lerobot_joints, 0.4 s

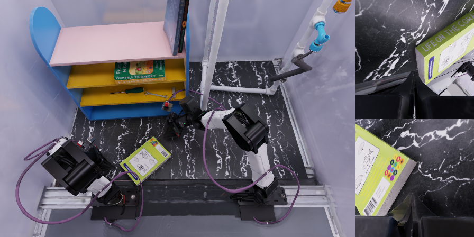R joints 41 121 68 12 -47 4, 275 99 33, -10 89 -45, 83 -18 -53, 0. L joints 50 82 36 -62 32 20, 124 329 42, 24 -55 -80, 49 -65 59, 0. Camera -181 18 963, 51 2 -86, 0 -100 -3
{"right_j1.pos": 40.8, "right_j2.pos": 121.4, "right_j3.pos": 68.2, "right_j4.pos": 12.2, "right_j5.pos": -47.2, "right_j6.pos": 3.8, "right_grip.pos": 0, "left_j1.pos": 49.7, "left_j2.pos": 82.1, "left_j3.pos": 36.2, "left_j4.pos": -61.8, "left_j5.pos": 32.2, "left_j6.pos": 20.2, "left_grip.pos": 0}

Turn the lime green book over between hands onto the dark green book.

{"right_j1.pos": 41.1, "right_j2.pos": 122.5, "right_j3.pos": 69.3, "right_j4.pos": 16.8, "right_j5.pos": -48.1, "right_j6.pos": 2.4, "right_grip.pos": 0, "left_j1.pos": 49.6, "left_j2.pos": 82.7, "left_j3.pos": 34.8, "left_j4.pos": -64.3, "left_j5.pos": 31.4, "left_j6.pos": 22.7, "left_grip.pos": 0}
